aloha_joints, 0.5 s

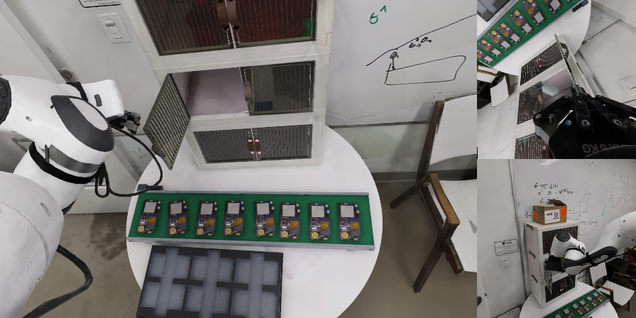R joints 16 0 5 -123 -35 150 77, 619 213 574, 56 -10 -82, 42 89 18, 0. Camera 166 -185 1166, 50 20 -84, 14 -98 -15
[0.286, 0.000, 0.096, -2.151, -0.617, 2.618, 1.343, 0.00]

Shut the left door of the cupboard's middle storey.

[0.361, 0.280, 0.130, -1.900, -0.812, 2.514, 1.749, 0.00]
